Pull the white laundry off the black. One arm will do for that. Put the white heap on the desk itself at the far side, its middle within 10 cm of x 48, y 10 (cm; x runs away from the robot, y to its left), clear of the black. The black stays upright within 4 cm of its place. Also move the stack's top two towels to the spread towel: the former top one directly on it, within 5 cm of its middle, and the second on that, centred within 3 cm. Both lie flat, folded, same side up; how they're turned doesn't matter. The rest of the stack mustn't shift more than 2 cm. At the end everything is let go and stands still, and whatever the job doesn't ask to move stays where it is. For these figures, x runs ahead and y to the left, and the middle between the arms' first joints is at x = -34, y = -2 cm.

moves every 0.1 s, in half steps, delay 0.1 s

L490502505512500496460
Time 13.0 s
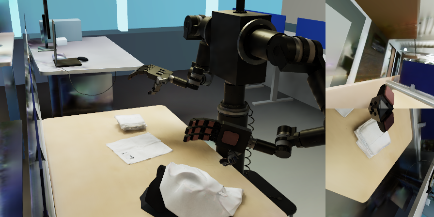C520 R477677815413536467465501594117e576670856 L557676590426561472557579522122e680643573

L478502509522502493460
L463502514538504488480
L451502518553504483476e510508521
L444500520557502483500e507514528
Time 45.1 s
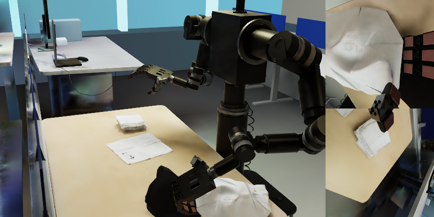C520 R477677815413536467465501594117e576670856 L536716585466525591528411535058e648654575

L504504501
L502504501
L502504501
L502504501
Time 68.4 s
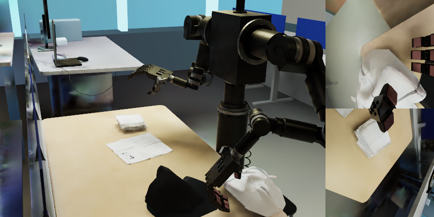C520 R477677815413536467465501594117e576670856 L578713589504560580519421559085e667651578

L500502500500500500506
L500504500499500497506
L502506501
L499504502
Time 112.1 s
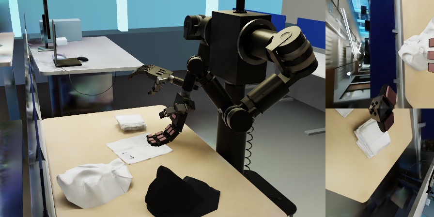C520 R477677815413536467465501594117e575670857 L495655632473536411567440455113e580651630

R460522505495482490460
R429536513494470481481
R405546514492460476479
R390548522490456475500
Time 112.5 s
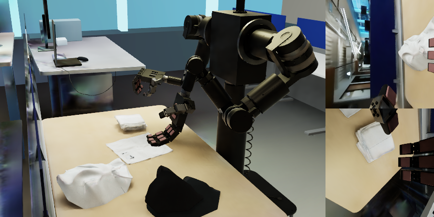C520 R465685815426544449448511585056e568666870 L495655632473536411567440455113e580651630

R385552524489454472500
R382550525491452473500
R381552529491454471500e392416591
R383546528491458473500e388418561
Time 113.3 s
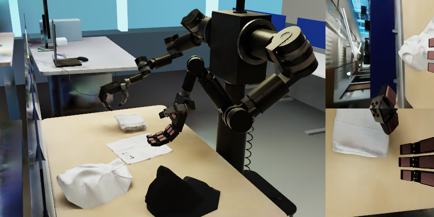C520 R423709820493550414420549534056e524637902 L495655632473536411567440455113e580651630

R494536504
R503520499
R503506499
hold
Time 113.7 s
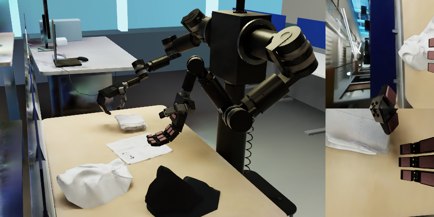C520 R421714821495550413420549533056e521638900 L495655632473536411567440455113e580651630

hold
hold
R499516502
R499532502500498500500
R499542502501496498500
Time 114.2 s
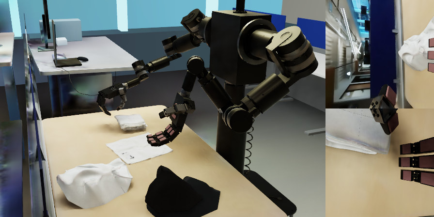C520 R420717821495550413419549533056e521639899 L495655632473536411567440455113e580651630

R499546504
R497536501
R501528498
R501514498
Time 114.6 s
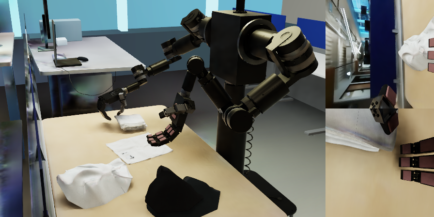C520 R420725822497550414419550532056e521642895 L495655632473536411567440455113e580651630

hold
hold
hold
R500502500
R500504500
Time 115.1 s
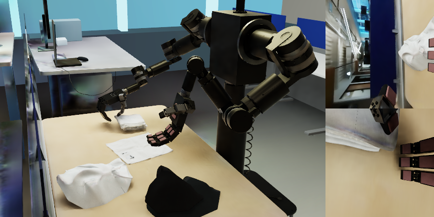C520 R420726821497550413419550532056e521644894 L495655632473536411567440455113e580651630

R502504501
hold
R500504500
R500506500
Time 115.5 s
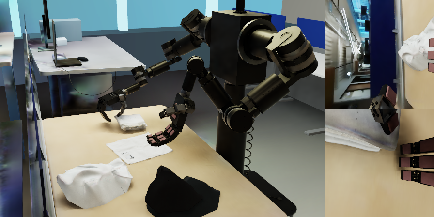C520 R420727822497550413419550532056e522644893 L495655632473536411567440455113e580651630

R500506500498498499500
hold
R497502501
R500504500
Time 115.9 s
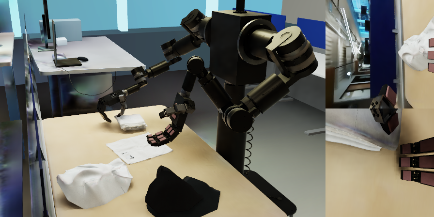C520 R420728822498550413419550531056e521644893 L495655632473536411567440455113e580651630

R500504500
R500504500
R500504500
R500504500
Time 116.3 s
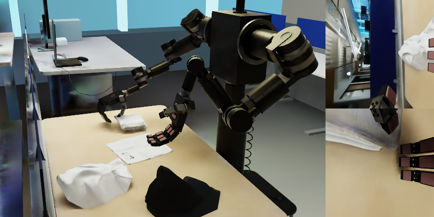C520 R420729822498549413419550531056e521645892 L495655632473536411567440455113e580651630

R500506500
R500504500
R500504500
R500504500
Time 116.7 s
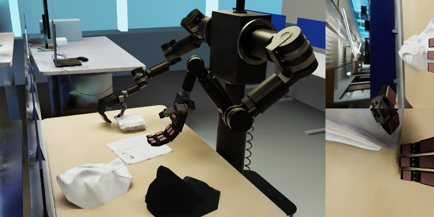C520 R420730822498549413419550531056e521645892 L495655632473536411567440455113e580651630

R500500500
hold
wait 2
R486502497
R475502493
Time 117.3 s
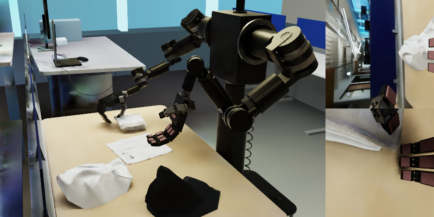C520 R420730821498549413419550531056e521645891 L495655632473536411567440455113e580651630

R472500490
R473500492501502503500
R485500495
hold
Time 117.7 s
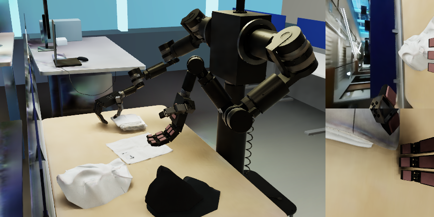C520 R414730820497550413419549532056e517646888 L495655632473536411567440455113e580651630

hold
hold
R500500500500500500495
R500500500500500500495
R500500500500500500489
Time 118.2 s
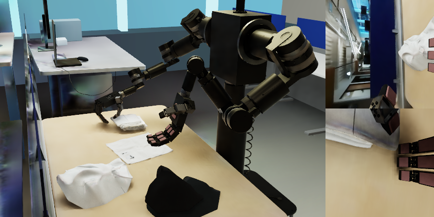C520 R414730820496550413419549532051e517646887 L495655632473536411567440455113e580651630

R500500500500500500489
R500500500500500500489
R500500500500500500489
R500500500500500500489
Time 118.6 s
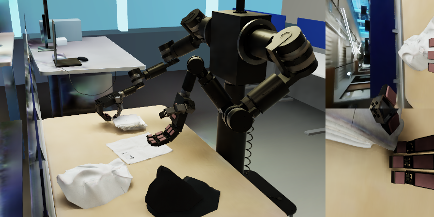C520 R414730820496550413419549532027e517646887 L495655632473536411567440455113e580651630

R500500500500500500489
R500500500500500500495
R500500500500500500492
hold
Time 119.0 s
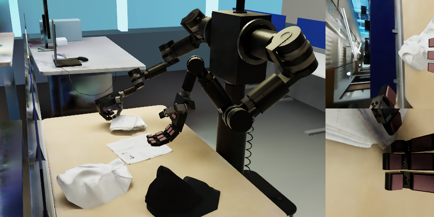C520 R414730820496550413419549532004e517646887 L495655632473536411567440455113e580651630

R500500500500500500495
R500500500500500500495
hold
hold
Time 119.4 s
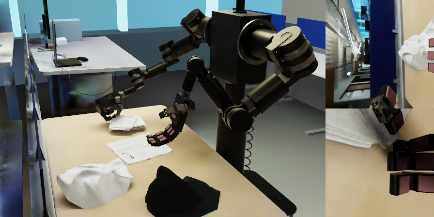C520 R414730820496550413419549532000e517646887 L495655632473536411567440455113e580651630

hold
R500500500500500500505
hold
hold
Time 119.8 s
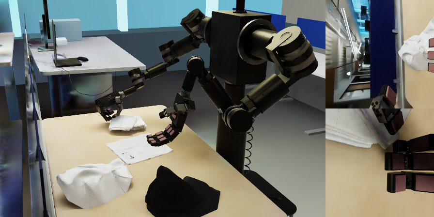C520 R414730820496550413419549532000e517646887 L495655632473536411567440455113e580651630

hold
hold
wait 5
R494480493
R488458485
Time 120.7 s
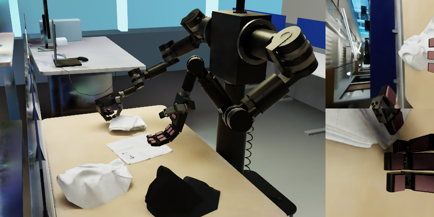C520 R414730819496550413419550532000e516645888 L495655632473536411567440455113e580651630

R482432472
R481414463
R487410453
R495412445
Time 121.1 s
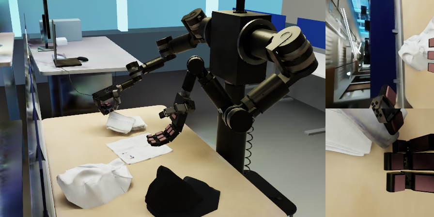C520 R411717814496550413419550532000e511638892 L495655632473536411567440455113e580651630

R503416439
R511420436
R517426436
R520430435498498499500
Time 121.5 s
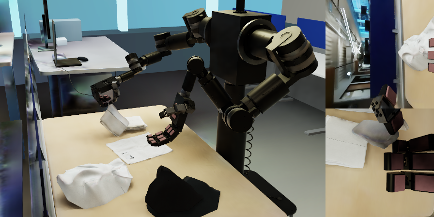C520 R413697799496550413419550532000e504631892 L495655632473536411567440455113e580651630

R515442446e494512481
R514454456e504524478
R509476476
R503494492
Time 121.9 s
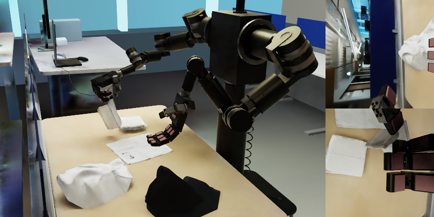C520 R416686789497550413419550531000e502632889 L495655632473536411567440455113e580651630

hold
hold
hold
hold
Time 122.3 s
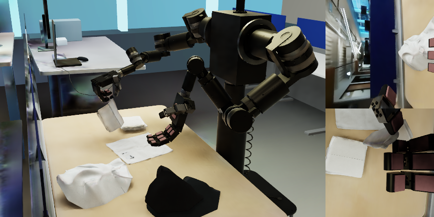C520 R416686789497549413419550531000e502632889 L495655632473536411567440455113e580651630

hold
hold
hold
hold
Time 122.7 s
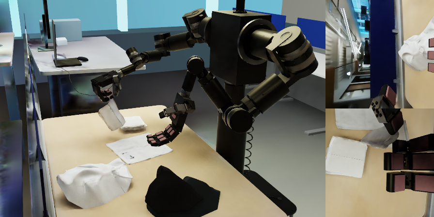C520 R416686789497549413419550531000e502632889 L495655632473536411567440455113e580651630

hold
hold
hold
hold
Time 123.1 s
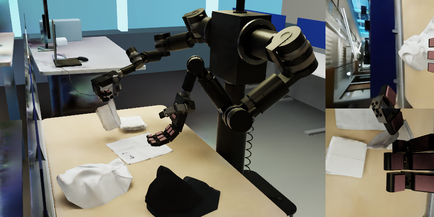C520 R416686789497549413419550531000e502632889 L495655632473536411567440455113e580651630

hold
hold
hold
hold
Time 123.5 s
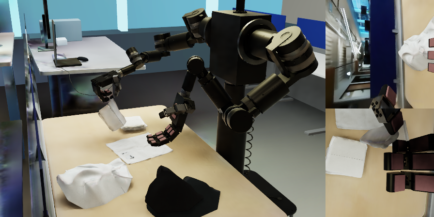C520 R416686789497549413419550531000e502632889 L495655632473536411567440455113e580651630

hold
hold
hold
hold
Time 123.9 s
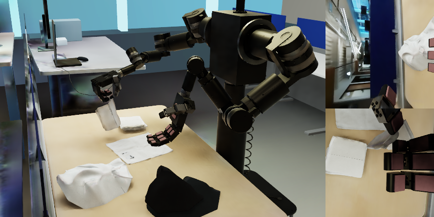C520 R416686789497549413419550531000e502632889 L495655632473536411567440455113e580651630

hold
hold
hold
hold
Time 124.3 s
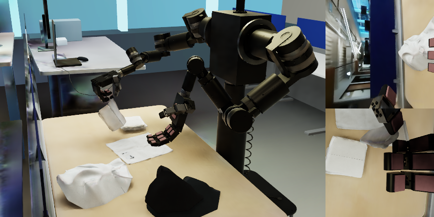C520 R416686789497549413419550531000e502632889 L495655632473536411567440455113e580651630

hold
hold
hold
hold
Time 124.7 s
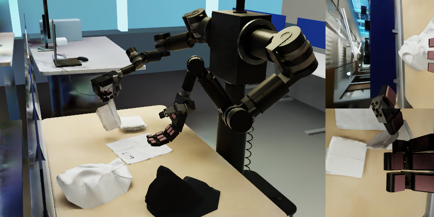C520 R416686789497549413419550531000e502632889 L495655632473536411567440455113e580651630

hold
hold
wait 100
R512498485
R524496468
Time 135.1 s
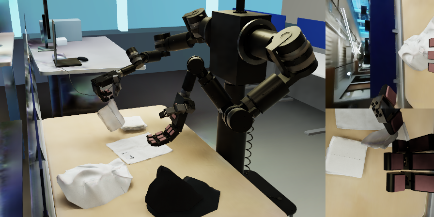C520 R417686788497549413419550531000e502633888 L495655632473536411567440455113e580651630

R547496441500498500500
R563494421499496502500e519554454
R573492410e521560442
R580492404496498501500
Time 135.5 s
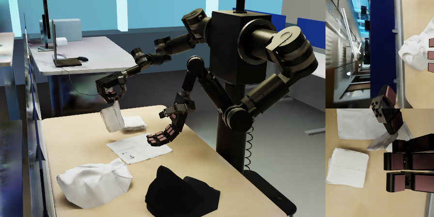C520 R427684775497550413418549531000e504640881 L495655632473536411567440455113e580651630

R579492399497494501500
R579492401499496502500
R581490402499496504500
R581492400
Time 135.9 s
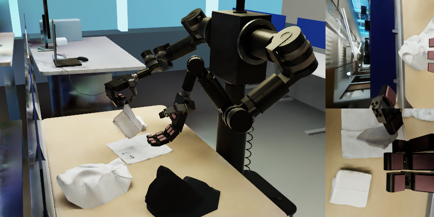C520 R444683754498549413417548529000e506650865 L495655632473536411567440455113e580651630

R581492400497496501500
R581490400
R581498402497496501500
R581504402
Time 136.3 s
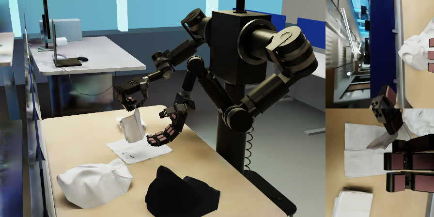C520 R461681733499548412416547526000e510657846 L495655632473536411567440455113e580651630

R568522418
R558534429
R533536461
R513532488
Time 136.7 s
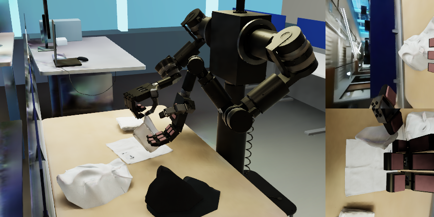C520 R474686717500547412415547525000e518661831 L495655632473536411567440456113e580651630

R491532512
R480530527
R471532538e508506541
R467532543e509506546
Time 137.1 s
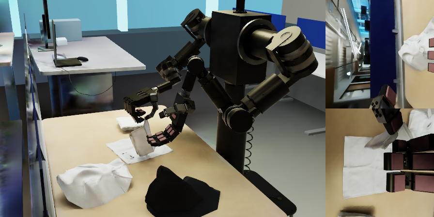C520 R472693719500547412415547525000e519662834 L495655632473536411567440456113e580651630

R467534543
R467534543
R469536544
R469538544
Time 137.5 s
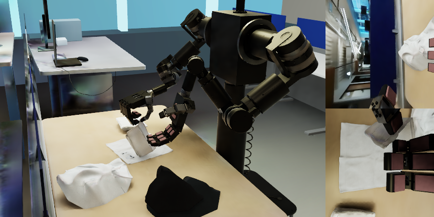C520 R466699727500547412415547525000e520663843 L495655632473536411567440456113e580651630

R468538541
R469538540
R471542538e515504529
R473544539e519504524
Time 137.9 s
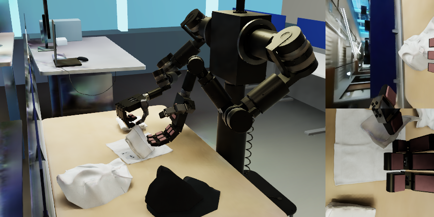C520 R459707736500547412415547525000e519662851 L495655632473536411567440456113e580651630

R476546536
R475546533
R476548532
R478550532
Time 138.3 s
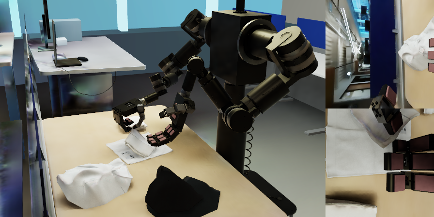C520 R453717743500547412415547525000e522663855 L495655632473536411567440456113e580651630

R478550530
R478550530
R485540524
R489530517
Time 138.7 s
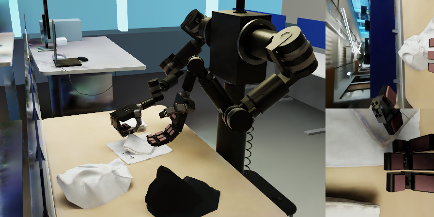C520 R448728751500547412415547525000e525664856 L495655632473536411567440456113e580651630

R495514509
hold
hold
hold
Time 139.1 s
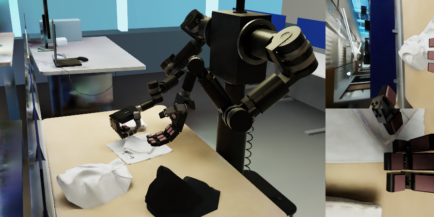C520 R447731752500547412415547525000e526664856 L495655632473536411567440456113e580651630

hold
R500500500500498500538
R500500500500498500538
R498500499500500500512
hold
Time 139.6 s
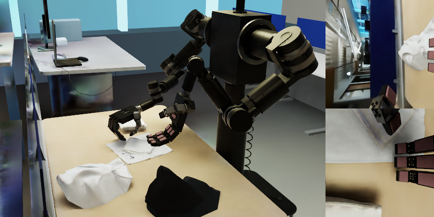C520 R447731752501547412415547524040e526664856 L495655632473536411567440456113e580651630

hold
hold
hold
R484492498
R467484497
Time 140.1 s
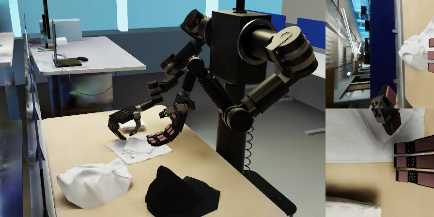C520 R446731752501547412415547524039e524663856 L495655632473536411567440456113e580651630

R467456497
R474432497
R481430499
R491436501
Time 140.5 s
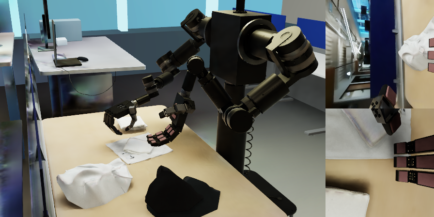C520 R441721751501548412415547524039e517659858 L495655632473536411567440456113e580651630

R496454501e490492511
R496466499e499498504
R498484499
hold
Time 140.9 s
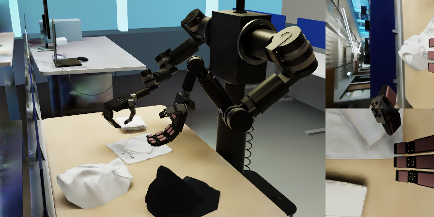C520 R440712751501547412415547524039e514657861 L495655632473536411567440456113e580651630

hold
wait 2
R495500519500500500518
R492500540500502500518
R485500571503504499505
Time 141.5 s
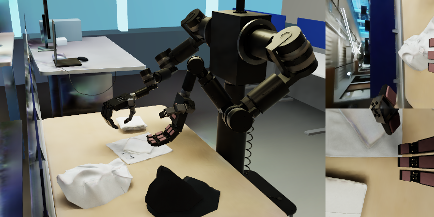C520 R439711754501547412415547525055e514656864 L495655632473536411567440456113e580651630

R478498594
R472498611503504499500
R471500619503506499500
R473500622501506498500
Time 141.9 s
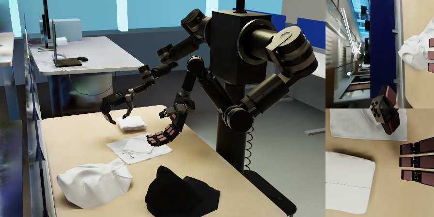C520 R434711775499548413416548527057e515650878 L495655632473536411567440456113e580651630

R473500622
R470498623503504499500
R471500626503506497500
R473498616503506499500
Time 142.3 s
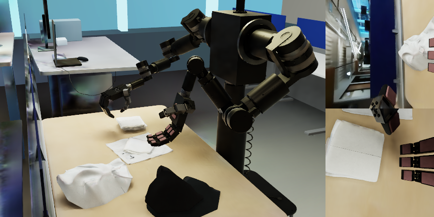C520 R429710797498549413418549529057e518642893 L495655632473536411567440456113e580651630

R474498606503506499500
R484516568
R491532537
R499536515
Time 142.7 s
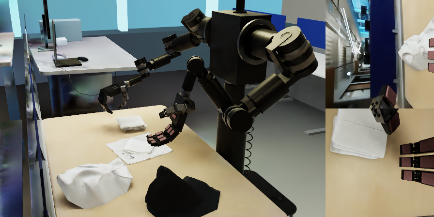C520 R424712819495550413419549533057e521636901 L495655632473536411567440456113e580651630

R501534503
R503518499
R503504499
hold
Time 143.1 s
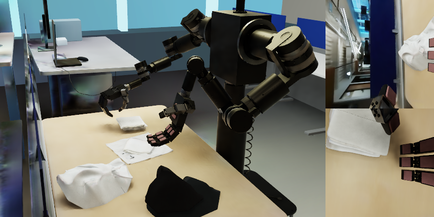C520 R424718820495550413420550533057e523640899 L495655632473536411567440456113e580651630

hold
R499518502
R499534504
R499544504
R499548504
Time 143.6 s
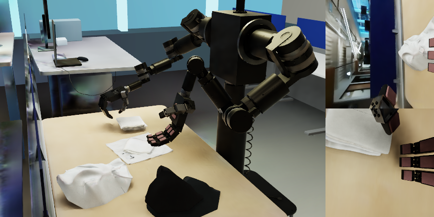C520 R423722821495550413419549533057e524643897 L495655632473536411567440456113e580651630

R501540503
R502530501
R501514498
hold
